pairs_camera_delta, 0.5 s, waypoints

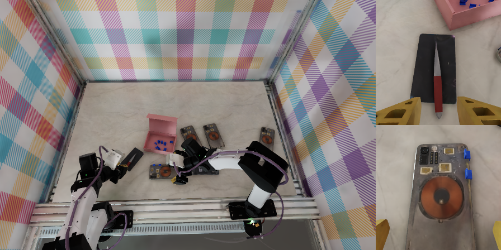R -66 207 957, -72 39 58, -5 -85 52, 92. L -301 182 931, 33 -15 93, 87 43 -24, 31. Camera 965, 2 -52 -86

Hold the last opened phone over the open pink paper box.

R: position x=-2 y=+12 z=+19 rotation rx=+0.1 ry=+1.1 rz=+0.7 grip=+1 | L: position x=+0 y=+0 z=+0 rotation rx=-0.7 ry=-0.2 rz=-0.1 grip=+1
